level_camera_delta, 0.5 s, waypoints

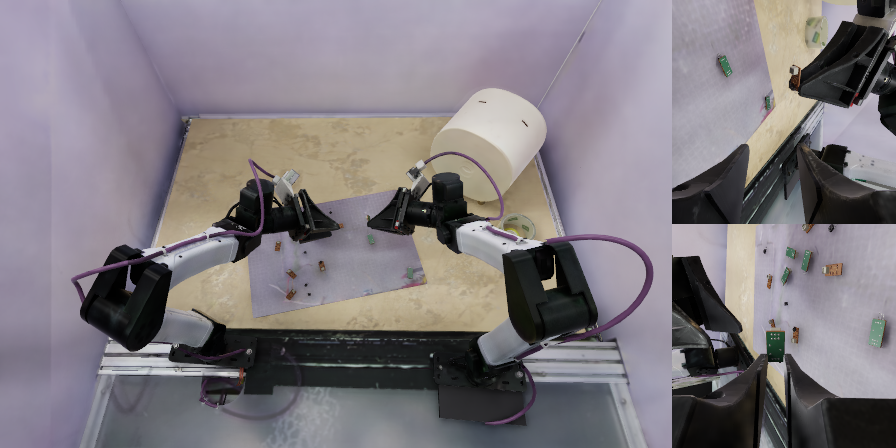R 70 789 441, -83 40 39, 49 86 16, 12. L -39 773 420, 84 41 36, 46 -89 -6, 38. Camera 915, -3 87 48, 100 3 0

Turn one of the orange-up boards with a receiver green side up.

R525535500503495443488 L485550475490485557499
